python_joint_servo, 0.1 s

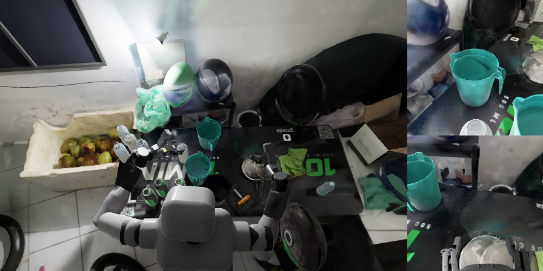R joints -6 16 24 -116 -12 53 49, 468 -325 243, 79 20 -58, 26 -96 1, 70. L joints -17 42 25 -99 -28 37 -31, 512 137 213, 55 -61 -58, -74 -67 0, 69. Camera -93 -30 1448, 48 2 -87, 4 -100 0
right.servo_j([-0.103, 0.275, 0.426, -2.031, -0.208, 0.923, 0.863])
right.gripper.move(0.070)
left.servo_j([-0.299, 0.733, 0.444, -1.721, -0.497, 0.642, -0.539])
left.gripper.move(0.069)

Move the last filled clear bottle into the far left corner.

left.servo_j([-0.320, 0.705, 0.468, -1.687, -0.480, 0.628, -0.535])
left.gripper.move(0.070)
